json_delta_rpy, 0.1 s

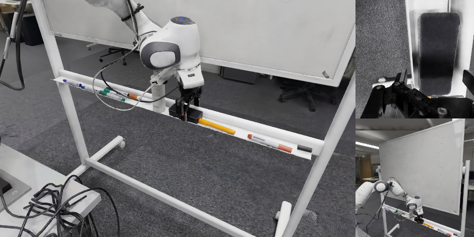R 573 -371 20, 18 -2 -98, 98 -8 18, 88. Camera -91 -676 479, 73 40 -55, 48 -88 0

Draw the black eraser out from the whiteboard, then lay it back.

{"arm": {"grip": 0.95}}
